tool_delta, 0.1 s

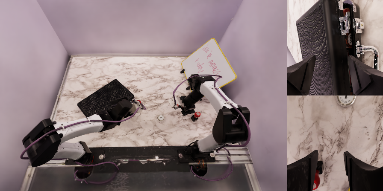R 241 792 370, -44 88 -19, -39 0 92, 47. L -116 795 408, 17 59 79, 38 70 -60, 60. Camera 889, 2 86 51, 100 -2 0

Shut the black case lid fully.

R500500500500500500499 L495510508518497500499
